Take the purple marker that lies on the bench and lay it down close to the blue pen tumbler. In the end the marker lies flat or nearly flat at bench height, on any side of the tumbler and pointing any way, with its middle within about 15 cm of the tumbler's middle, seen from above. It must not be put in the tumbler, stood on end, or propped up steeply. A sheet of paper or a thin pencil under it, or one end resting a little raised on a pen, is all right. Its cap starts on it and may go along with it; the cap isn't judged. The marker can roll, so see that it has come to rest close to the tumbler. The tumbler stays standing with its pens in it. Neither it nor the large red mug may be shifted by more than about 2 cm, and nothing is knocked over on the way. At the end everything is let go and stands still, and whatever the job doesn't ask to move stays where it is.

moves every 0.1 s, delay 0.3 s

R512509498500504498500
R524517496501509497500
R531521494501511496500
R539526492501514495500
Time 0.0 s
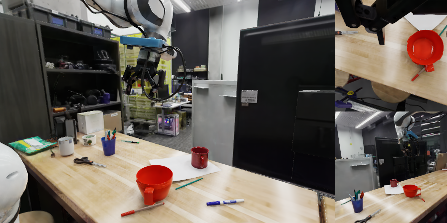C511 R475520398474593476409484538088e424455319

R541528491500515494500
R543529491500516494500
R534523493500513494500
R534524493500513494490
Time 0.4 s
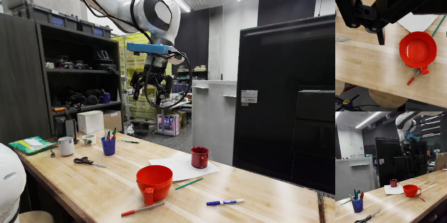C511 R484526397474595480413486547088e425455319

R535525493500514494490
R539527492500516493492
R533523493500513494500
R534524492500513494493
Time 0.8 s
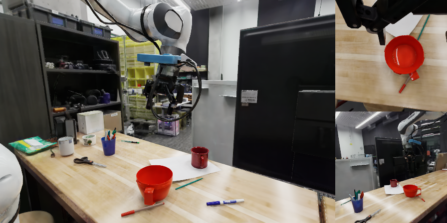C511 R495535395476596485420490559078e428455321

R535526493500514494493
R539528492500516494494
R533524492499513495500
R534525492499513495493
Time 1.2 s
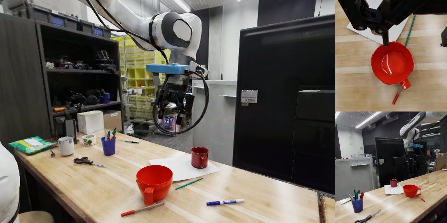C511 R503541394478597488427492567071e430456322

R535527493500514494493
R538530493500516493495
R532525493500513495500
R532526492500513495493
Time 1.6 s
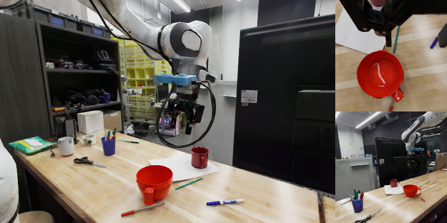C511 R513549392481598491435495576064e433456325

R533528493500514495493
R536531493501516494493
R529526494501513495500
R529528495501514496493
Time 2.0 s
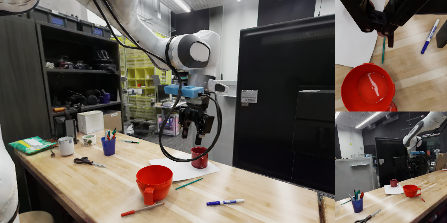C511 R522557390485599493445497583057e437458328

R530530496501515496493
R533533496502517495493
R528528497502514496500
R527531497502514496500
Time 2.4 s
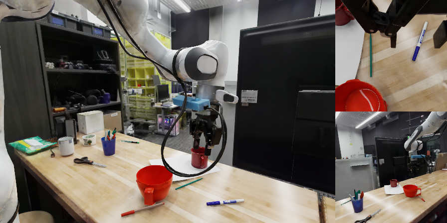C511 R532566387490599495457500590050e442460331

R527532497502515496500
R530536497503516496500
R525530497502514497500
R524533497502514496500
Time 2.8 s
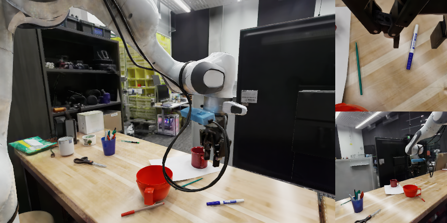C511 R539574386493600496467501594050e446462335

R524536498502514496500
R524537499502515495500
R521534498502513496500
R516531498502509498500
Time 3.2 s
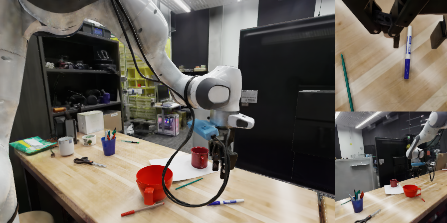C511 R545584385497600498479501598050e451465339

R512526499502506499500
R510522500502504499500
R509518501502503499500
R509515502
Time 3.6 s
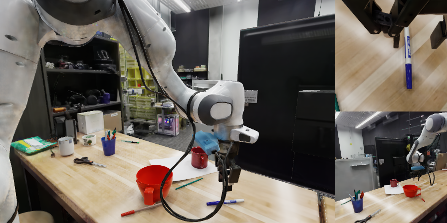C511 R549594384499600498487501599050e455469342

R508512502
R508510502
R508510503
R508510503
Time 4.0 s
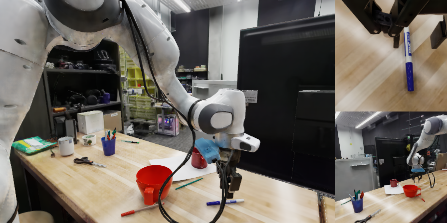C511 R550599383500600498489502599050e458471344

R508509503
R507506504
R507504504
R507501504
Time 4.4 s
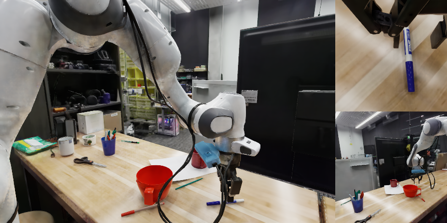C511 R551602383500600498490502599050e459472345

R506500504
R506500504
R506500504
R505501503
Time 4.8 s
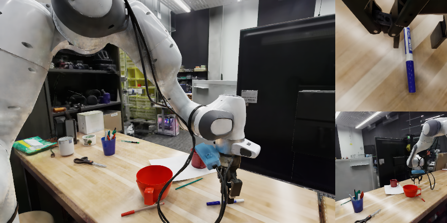C511 R551603383500600498490502599050e459473346

R504501501
R502501501
hold
hold
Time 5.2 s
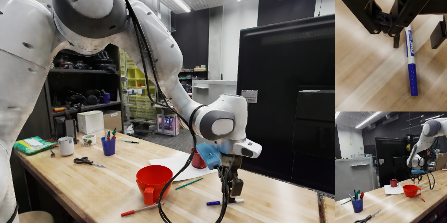C511 R553603384500600500490500599050e460473346

hold
hold
hold
hold
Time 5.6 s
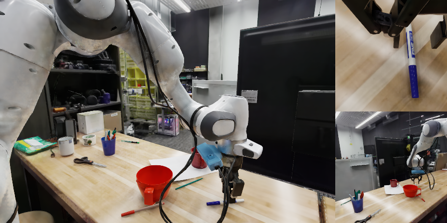C511 R553603384500600500490500599050e460473346

R497501499500499500500
R495503500499498500500
R494504500
R495506500499497500500
R496509499500497500500
R497509498500497500500
R497510498
R497511498
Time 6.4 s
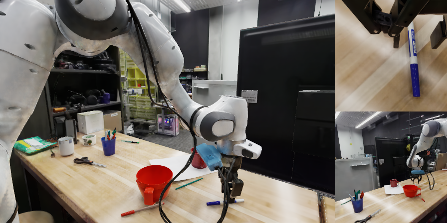C511 R552604385500600500487500599050e461474346

R497508498
R498508498
R498507498
R498507498
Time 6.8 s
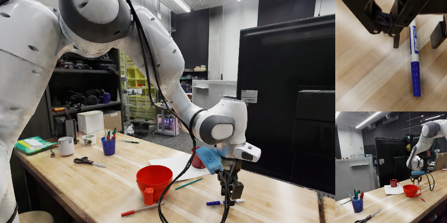C511 R552607385500600500486500599050e462475347

R498508499
R498508499
R498509499
R498509499
